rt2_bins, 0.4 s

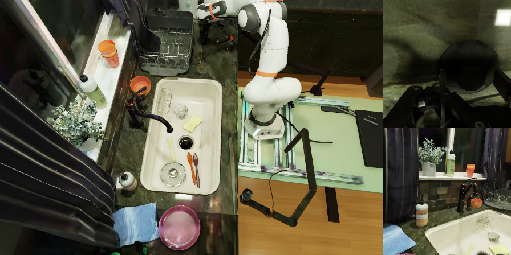R 374 -583 31, 14 1 -99, -7 100 0, 63. Camera 261 698 1221, 7 -45 -89, -99 -14 -1

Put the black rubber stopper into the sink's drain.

0 128 128 128 128 128 128 73
